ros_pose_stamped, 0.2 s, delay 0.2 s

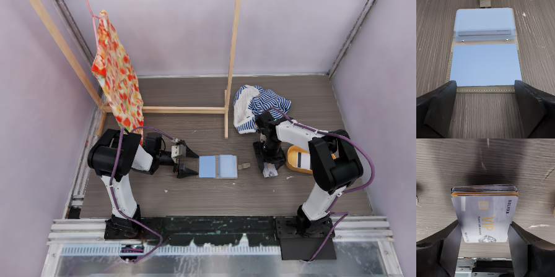R 230 -205 28, 0 -1 -100, 15 -99 1, 54. L 249 86 29, 0 -98 -19, -100 0 0, 71. Camera -169 20 968, 50 1 -87, -1 -100 -2
right_pose: {position: {x: 0.2303, y: -0.2054, z: 0.0278}, orientation: {x: 0.997, y: 0.076, z: -0.001, w: 0.007}}
right_gripper: {position: 0.0537}
left_pose: {position: {x: 0.2492, y: 0.0857, z: 0.0287}, orientation: {x: 0.545, y: -0.548, z: 0.448, w: 0.449}}
left_gripper: {position: 0.0707}

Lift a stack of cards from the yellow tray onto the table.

right_pose: {position: {x: 0.2285, y: -0.2044, z: 0.0178}, orientation: {x: 0.997, y: 0.072, z: -0.001, w: 0.007}}
right_gripper: {position: 0.0424}
left_pose: {position: {x: 0.2491, y: 0.0858, z: 0.0285}, orientation: {x: 0.545, y: -0.548, z: 0.448, w: 0.449}}
left_gripper: {position: 0.0704}
